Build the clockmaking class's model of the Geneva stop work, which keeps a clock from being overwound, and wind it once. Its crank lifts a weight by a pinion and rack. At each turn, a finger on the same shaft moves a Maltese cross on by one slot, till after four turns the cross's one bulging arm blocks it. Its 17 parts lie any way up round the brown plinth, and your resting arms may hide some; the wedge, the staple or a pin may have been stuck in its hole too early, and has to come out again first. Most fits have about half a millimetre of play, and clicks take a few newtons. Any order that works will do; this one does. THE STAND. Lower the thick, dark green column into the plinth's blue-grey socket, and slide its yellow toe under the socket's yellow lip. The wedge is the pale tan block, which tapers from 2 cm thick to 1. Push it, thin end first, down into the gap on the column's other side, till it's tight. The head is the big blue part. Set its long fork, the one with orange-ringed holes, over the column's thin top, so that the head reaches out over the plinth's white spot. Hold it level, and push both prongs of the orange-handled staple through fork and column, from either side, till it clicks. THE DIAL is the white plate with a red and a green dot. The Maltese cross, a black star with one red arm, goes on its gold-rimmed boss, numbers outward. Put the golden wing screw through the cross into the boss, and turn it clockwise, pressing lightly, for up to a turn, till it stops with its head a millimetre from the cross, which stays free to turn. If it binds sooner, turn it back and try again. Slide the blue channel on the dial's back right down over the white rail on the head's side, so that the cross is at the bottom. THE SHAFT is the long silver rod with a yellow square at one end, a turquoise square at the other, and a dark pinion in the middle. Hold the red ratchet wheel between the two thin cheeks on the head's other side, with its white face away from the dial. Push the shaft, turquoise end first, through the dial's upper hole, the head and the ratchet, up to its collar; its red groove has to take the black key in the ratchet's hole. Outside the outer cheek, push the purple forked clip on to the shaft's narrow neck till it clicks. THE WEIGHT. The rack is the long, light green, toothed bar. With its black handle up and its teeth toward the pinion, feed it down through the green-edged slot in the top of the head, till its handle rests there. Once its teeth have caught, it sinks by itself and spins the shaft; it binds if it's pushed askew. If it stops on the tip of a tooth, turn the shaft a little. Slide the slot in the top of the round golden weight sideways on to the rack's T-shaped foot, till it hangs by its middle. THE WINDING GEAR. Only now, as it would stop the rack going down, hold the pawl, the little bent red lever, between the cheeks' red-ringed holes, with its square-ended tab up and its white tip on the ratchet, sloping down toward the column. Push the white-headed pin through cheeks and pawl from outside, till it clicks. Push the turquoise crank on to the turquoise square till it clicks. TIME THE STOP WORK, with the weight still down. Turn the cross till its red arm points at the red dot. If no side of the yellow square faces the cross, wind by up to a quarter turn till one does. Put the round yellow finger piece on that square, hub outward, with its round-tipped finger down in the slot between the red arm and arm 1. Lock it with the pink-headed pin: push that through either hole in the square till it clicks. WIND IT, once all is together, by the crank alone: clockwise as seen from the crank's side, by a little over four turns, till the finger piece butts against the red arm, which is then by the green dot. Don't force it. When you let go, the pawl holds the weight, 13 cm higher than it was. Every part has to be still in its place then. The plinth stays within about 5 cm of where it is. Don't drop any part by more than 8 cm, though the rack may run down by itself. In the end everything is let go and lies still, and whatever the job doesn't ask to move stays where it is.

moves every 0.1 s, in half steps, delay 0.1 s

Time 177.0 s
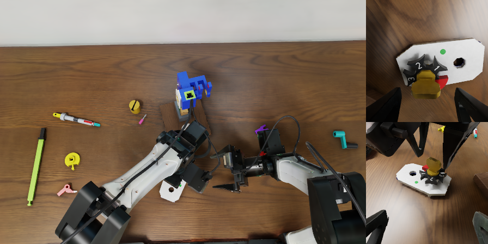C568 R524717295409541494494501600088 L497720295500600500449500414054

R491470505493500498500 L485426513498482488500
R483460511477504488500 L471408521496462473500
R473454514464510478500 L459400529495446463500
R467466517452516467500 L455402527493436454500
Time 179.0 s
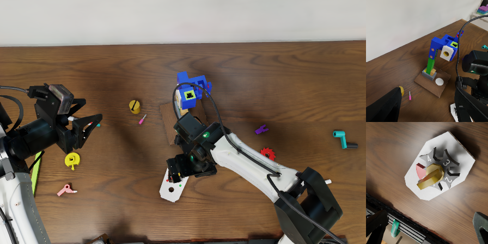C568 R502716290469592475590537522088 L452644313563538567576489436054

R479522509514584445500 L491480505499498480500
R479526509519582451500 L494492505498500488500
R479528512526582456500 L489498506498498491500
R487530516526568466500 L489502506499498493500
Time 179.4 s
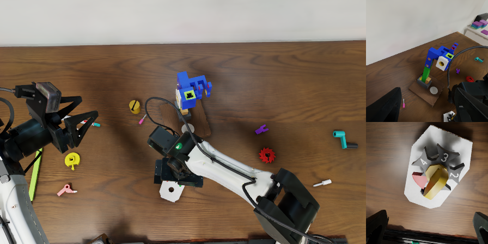C568 R496721287489598486599509485088 L452639312566532568575483436054

R494528518524554475500 L488504507498498494500
R502518522519536485500 L492506506
R504508520515522490500 L494508508
R501500520513514494500 L495506504
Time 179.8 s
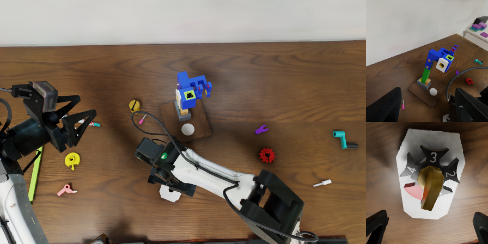C568 R495724287497600492595501468088 L451639313566530569575481437054

R498500517513508497500 L497504503
R497500515512506498500
R499500514510504497500
R500500510507504496500
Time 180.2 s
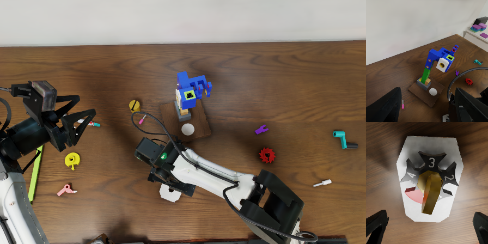C568 R496724288497600495594501465088 L450640313566530569575480437054

R499500508506502498500
R498500504
hold
hold
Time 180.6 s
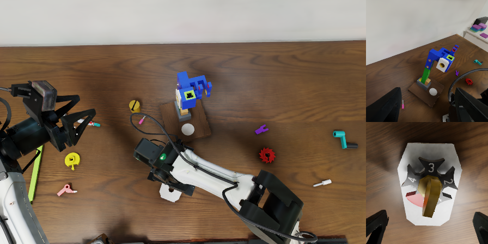C568 R496724289499600498593500464088 L450640313566530569575480437054

hold
hold
R501506502
R501510502
R504516502
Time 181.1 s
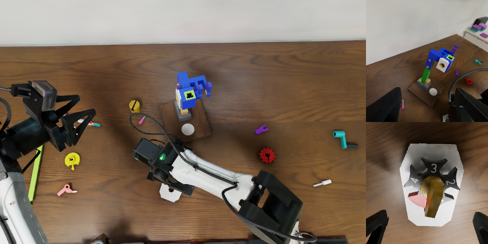C568 R495724290498600499593502464088 L450640313566530569575480437054

R508520501
R510522500
R514524499
R516526497498500494500
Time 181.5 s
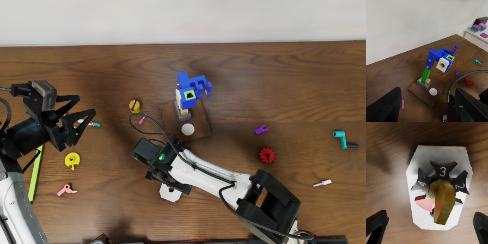C568 R493725290496600499593503464088 L450640313566530569575480437054

R520528496498502494500
R522530495498502494500
R525532493496502493500
R525532493495500494500
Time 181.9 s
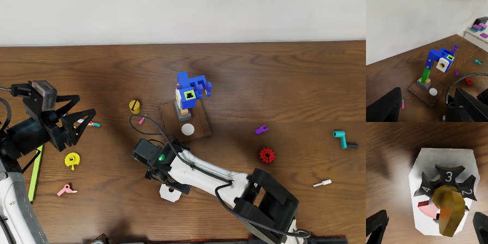C568 R493728291496600500593504464088 L450640313566530569575480437054

R524532491495500494500
R522530492495500494500
R522530492495500494500
R524532491495500494500
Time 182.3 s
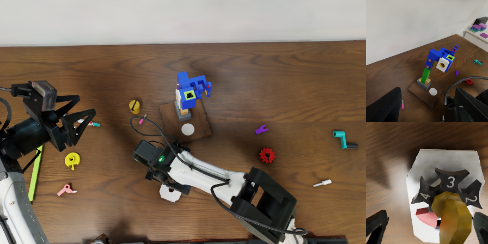C568 R493730291496600501593504464088 L450640313566530569575480437054

R524532491495500494500
R524532491494500492500
R525532493494500492500
R524532491494500492500
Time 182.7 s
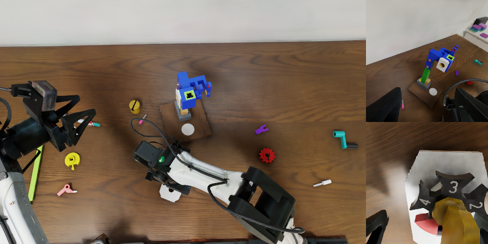C568 R493732291496600501593504464088 L450640313566530569575480437054

R524532491494500492500
R524530491494500492500
R524530491494500492500
R524530491494500492500
R524530491494500492500
R522530489494500492500
R522530489494500492500
R522530489495500494500
R522530489495500494500
R522530489494500492500
R522530489494500492500
R522530489494500492500
R522532489495500491500
R524532491495500491500
R525532493495500491500
R525532493495500491500
R524532491495500491500
R524532491495500491500
R525532493495500491500
R525532493495500491500
R524532491495500491500
R524532491495500491500
R524532491495500491500
R525532493495500491500
R525532493495500491500
R525532493495500491500
R524532491495500491500
R500500500500500500500
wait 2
R503502503
R503502503
R503498503
R503492503
R507492505
R511490504499502498500
R514490501497502497500
R516490500496502495500
R519490498498500494500
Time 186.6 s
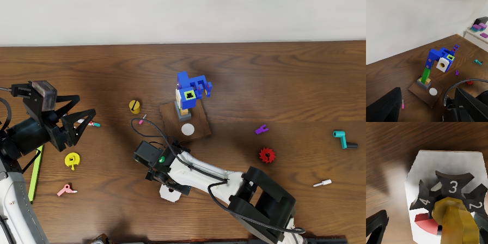C568 R493732291496600500593504464089 L450640313566531569575480437054

R517490499497500497500
R514490501
R511490501
R511490501
R513490503
R511490501
R511490501
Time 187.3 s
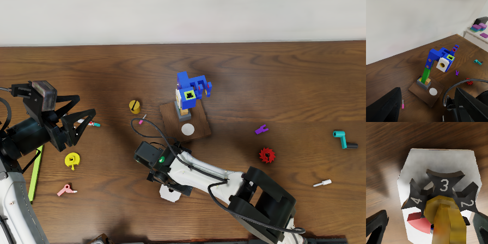C568 R494732290498600499593502463089 L450640313566531569575480437054

R508490504
R504490502
R501490502
R500490500
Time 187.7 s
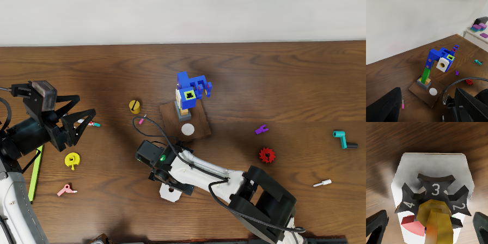C568 R496732291499600499593500463089 L450640313566531569575480437054

R500490500
R500492500
R502496499
hold
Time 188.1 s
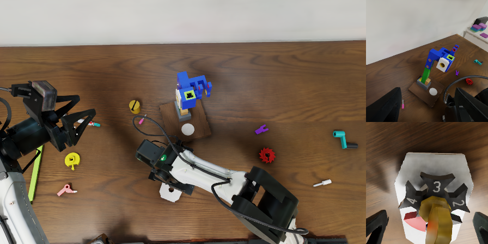C568 R495730291498600499593502463089 L450640313566531569575480437054

hold
hold
hold
hold
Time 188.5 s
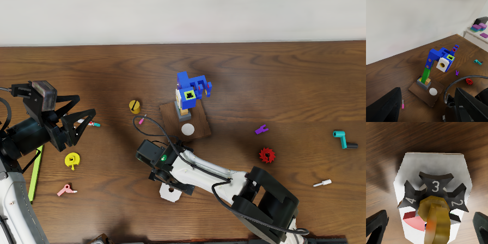C568 R496730291498600499593501463089 L450640313566531569575480437054

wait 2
R497502497
R495506494
R495508494
R496510495
R495512494
R493514495
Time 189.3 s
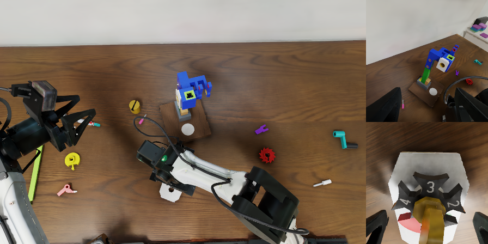C568 R497731290499600499593500463089 L450640313566531569575480437054

R492514496500500500500
R492516496
R493518495
R495522497
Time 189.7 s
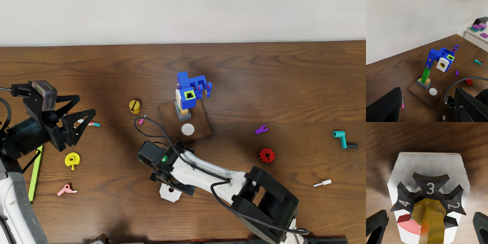C568 R496732290498600499593501463089 L450640313566531569575480437054

R496524495
R495524494
R495526494
R498528494
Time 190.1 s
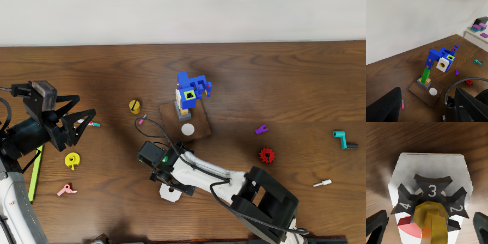C568 R496732290498600499593502463089 L450640313566531569575480437054

R498526494
R499524493498500494500
R498524494498500494500
R498522494
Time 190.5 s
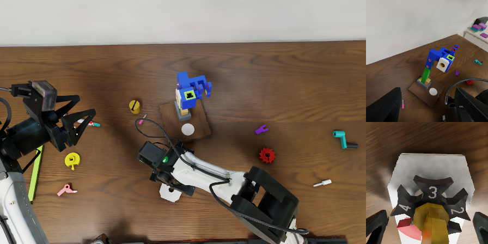C568 R496733291497600500593502463089 L450640313566531569575480437054

R496522495
R496518495
R493508498
R492500499
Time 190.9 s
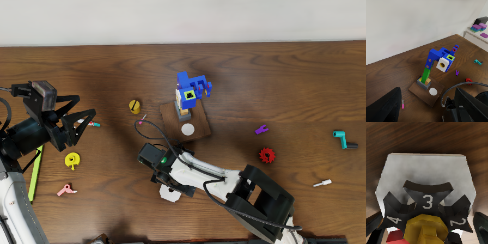C568 R497736290500600498593499464089 L450640313566531569575480437054

R493498504
R494498505
R494498505
R495498504
